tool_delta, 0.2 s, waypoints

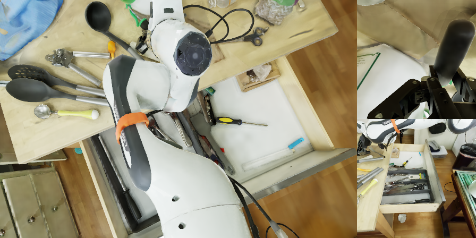R -87 580 365, -33 73 60, -69 25 -68, 28. Camera 622, 0 99 16, 100 0 0

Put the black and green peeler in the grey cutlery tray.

R534527437498502500473
